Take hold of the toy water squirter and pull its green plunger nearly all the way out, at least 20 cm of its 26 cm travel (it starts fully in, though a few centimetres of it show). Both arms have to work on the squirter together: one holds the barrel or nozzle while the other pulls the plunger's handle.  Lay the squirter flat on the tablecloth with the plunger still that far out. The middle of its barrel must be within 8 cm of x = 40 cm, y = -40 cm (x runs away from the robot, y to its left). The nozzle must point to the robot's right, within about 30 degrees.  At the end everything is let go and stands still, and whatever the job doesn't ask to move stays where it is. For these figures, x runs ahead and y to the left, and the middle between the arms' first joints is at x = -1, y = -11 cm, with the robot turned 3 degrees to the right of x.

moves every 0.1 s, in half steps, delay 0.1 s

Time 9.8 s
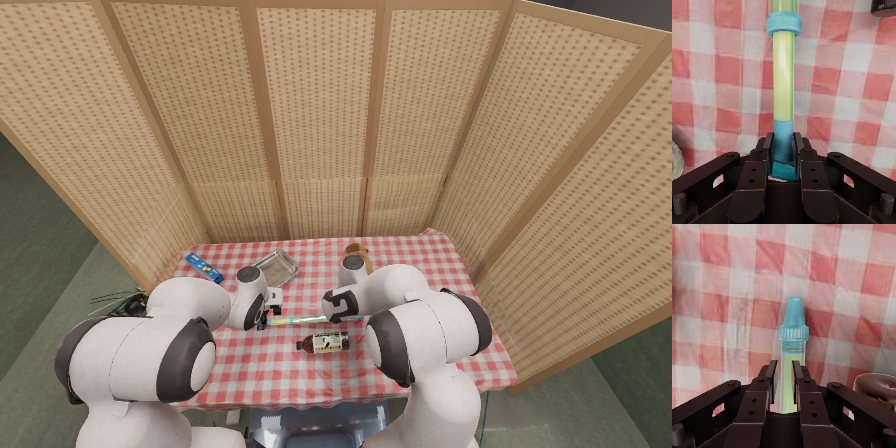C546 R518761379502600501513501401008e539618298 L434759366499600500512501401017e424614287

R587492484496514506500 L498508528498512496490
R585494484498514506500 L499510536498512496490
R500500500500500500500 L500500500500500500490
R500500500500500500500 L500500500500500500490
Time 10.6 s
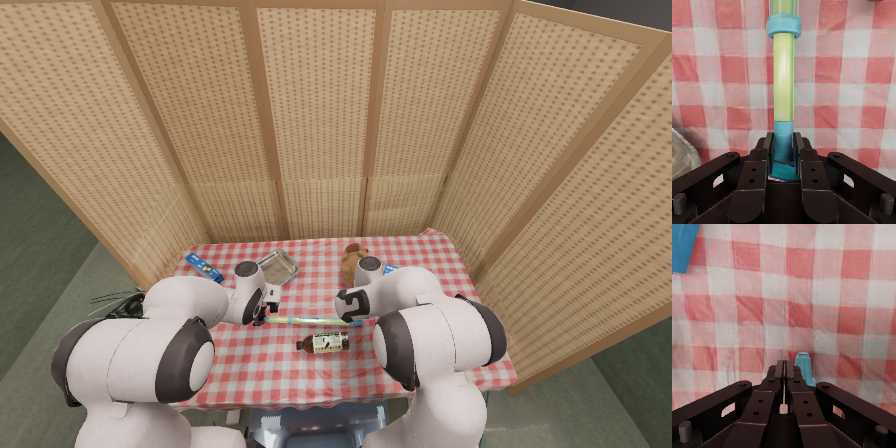C546 R530761377502600500505500400001e542617295 L433757368498600500503500400017e423613286

R502500506
R483496507500500504540 L502502506
R465494508499502510540 L501502514
R435494507501504516540 L500502526
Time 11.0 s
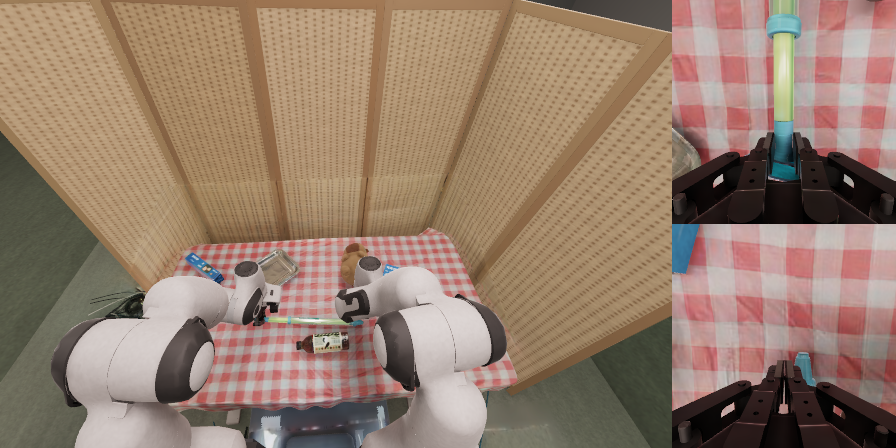C546 R529761377502600500505500400008e542617295 L433757368498600500503500400017e423613286

R409494510500504522540 L499502536
R421494510501502520530 L500504534
R427502513501500520519 L498508534
R437508516499500518507 L496514532
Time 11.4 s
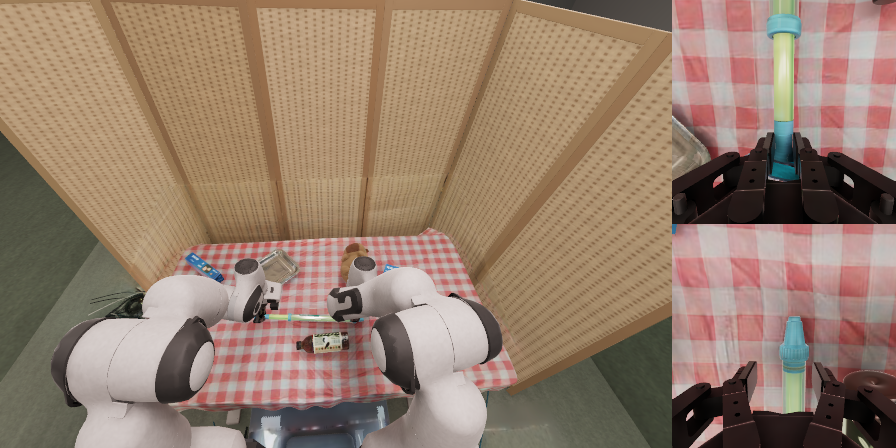C546 R519760376495600500502500400052e541617295 L433755371498600501503501400017e423613286

R447512516499500516500 L496518528
R457524517499498514500 L496520524
R465534518499498512500 L497520520
R473538518499498512500 L495520516
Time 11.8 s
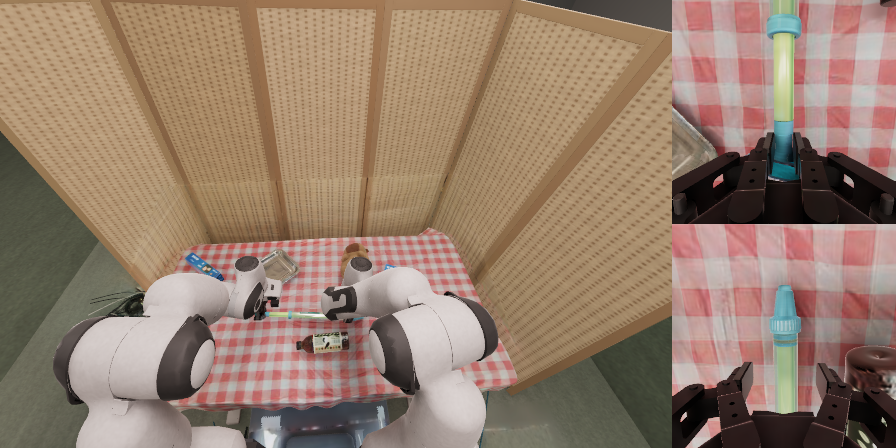C546 R513760376491600500501500400056e540617296 L433755373498600501504501400017e423614287

R477538516499498510500 L495518514
R479532519499498510500 L495516512
R481528519499498510500 L497512510
R481526517499498510500 L500506506
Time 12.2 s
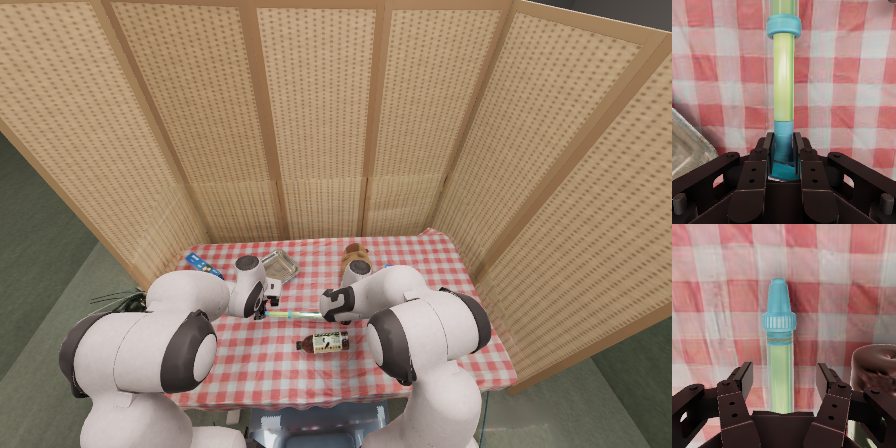C546 R511764376489599500500500400056e539619299 L432757374498600500504500400017e423615290

R483526517499498508500
R485524517499498508500
R487520517499498508500 L502496498
R487514517501498508500 L500496498
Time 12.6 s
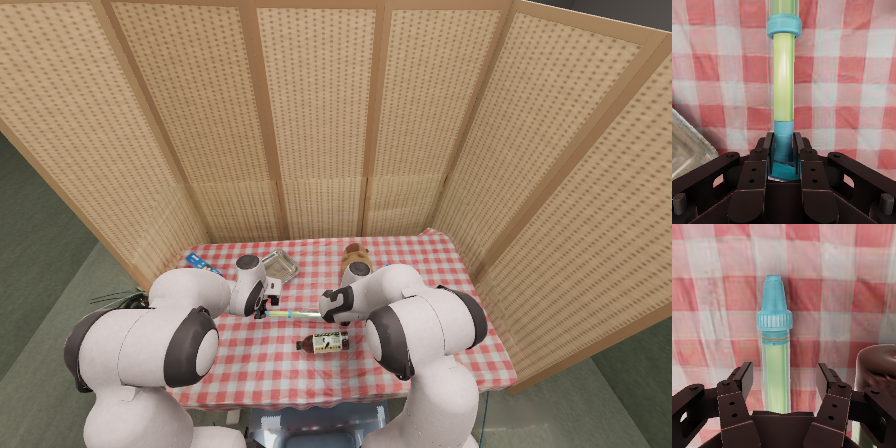C546 R510767376488599500500500400056e539620302 L432758375498600500504500400017e423615291

R487510517501498508500 L500496498
R487508515502496506500 L500496498
R489508515500496506500 L500496498
R491508513500498506500 L500496498
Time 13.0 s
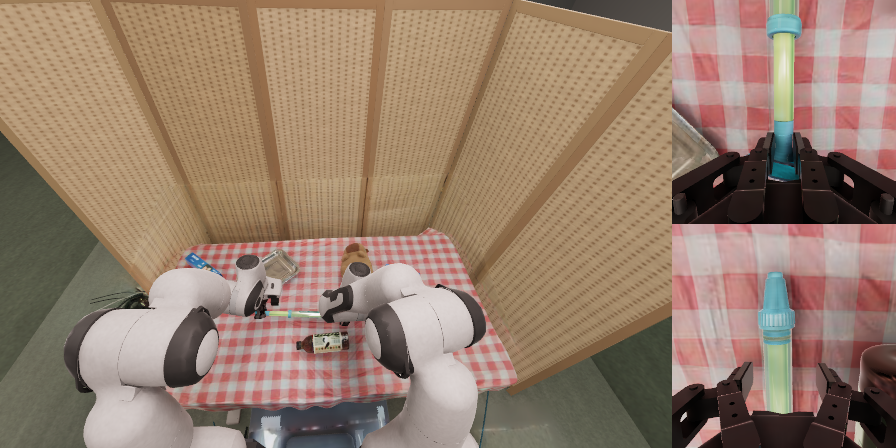C546 R510767377487599500500500400056e539621303 L432758375498600500504500400017e423615291

R493508510 L500496498
R498506506 L500496498
L500496498
L502498496
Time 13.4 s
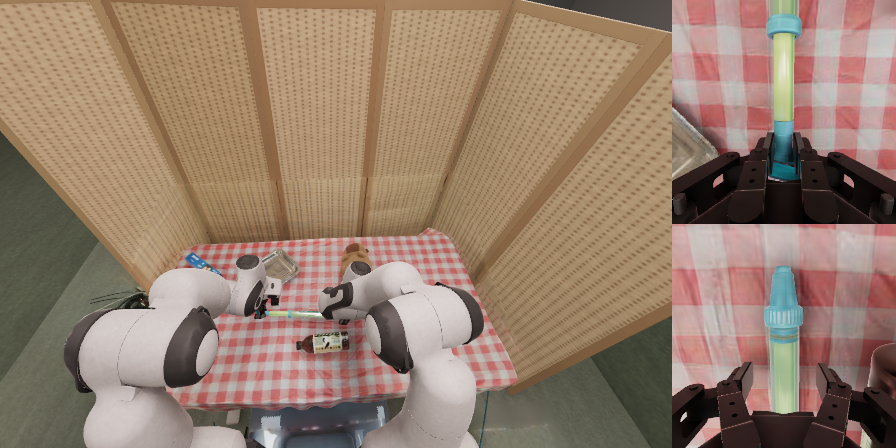C546 R509769378485599500501500400056e540622304 L432757375498600500504500400017e423615291

R498496498 L502498496
R498496498 L502498496
R500496498 L502500496
R500496498 L502500496
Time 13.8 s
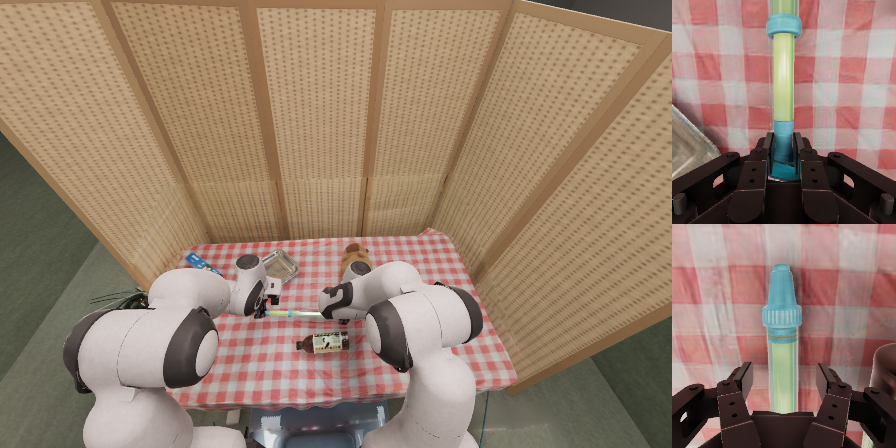C546 R508769378485599500501500400056e540622305 L432757375498600500504500400017e423615291

R502496498 L502500496
R502496498 L502500496
R502496498
R502496498
R502496498
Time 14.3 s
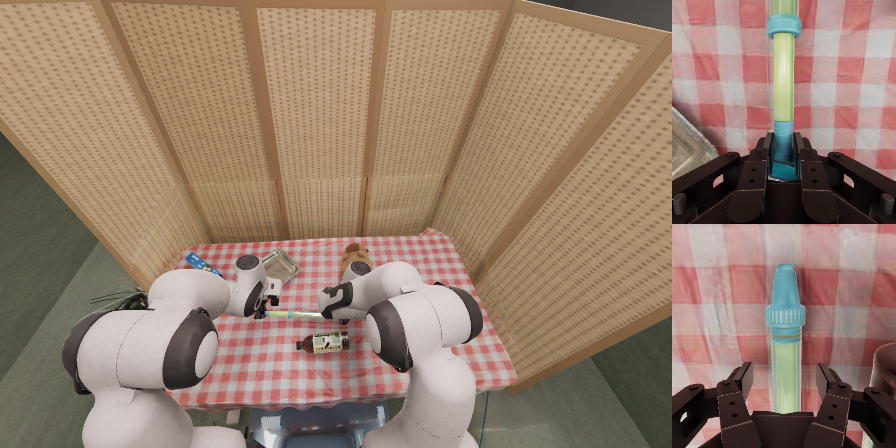C546 R508769378485599500501500400056e540622305 L432757375498600500504500400017e423615291

R502496498
R502496498
R502496498500500500460
R502496496500500500460
R502498496500500500460
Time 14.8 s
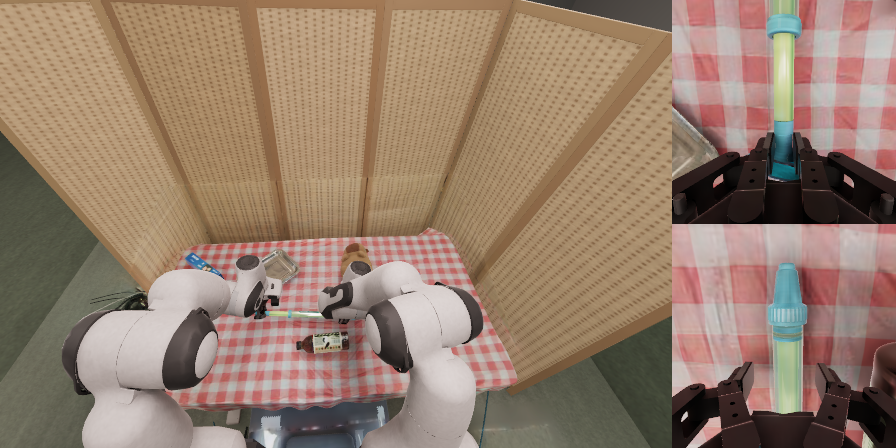C546 R508769379485599500501500400048e540622305 L432757375498600500504501400017e423615291

R502500494500498498460
R500500496500498498474
R500500496500500500475
R500500496500500500475
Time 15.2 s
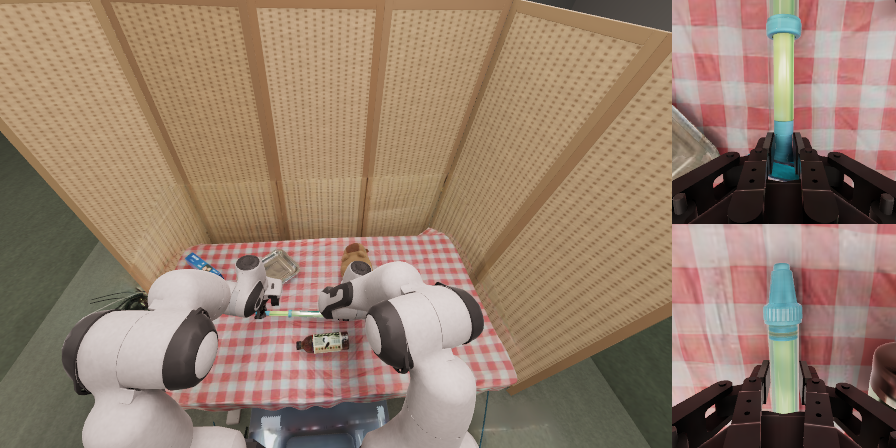C546 R509768378485599500501500400025e540622304 L433757375498600501505501400017e423615291

R500500496500500500475
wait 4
R504484500501500492490 L496502500500500494490
R508468501501500486490 L494502500499500488490
R536458501501500482490 L494506502499502482490
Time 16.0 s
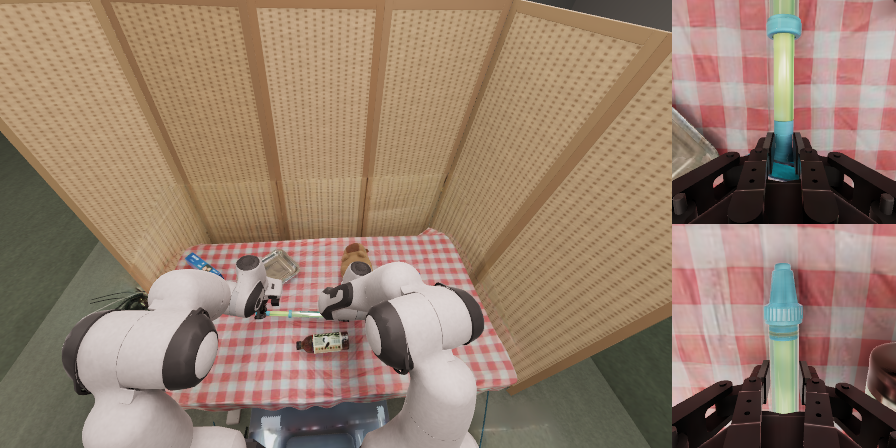C546 R509768378486599500501500400025e539622303 L433757375499600501504501400017e423615291

R564454499500502478490 L492510501501502480490
R574462497499504480490 L492510501501502482490
R595478495497506484490 L494514502501502486490
R603490493497506488490 L494518500501504490490
